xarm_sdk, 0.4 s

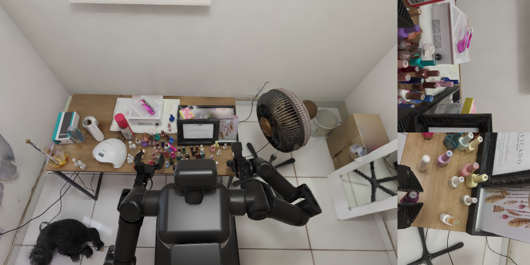R 291 -214 128, 47 9 -88, 15 -99 -2, 16. L 375 244 125, 95 -12 -29, -14 -99 -3, 108. Camera -197 -9 1361, 49 -1 -87, -3 -100 0
right.set_servo_cartesian([291.4, -214.0, 128.0, -178.7, -28.7, 8.1])
right.set_gripper_position(128)
left.set_servo_cartesian([374.9, 244.3, 124.6, -173.2, -73.3, -14.3])
left.set_gripper_position(850)

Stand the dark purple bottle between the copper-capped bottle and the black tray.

right.set_servo_cartesian([377.0, -237.5, 192.1, -179.6, -30.2, 23.2])
right.set_gripper_position(0)
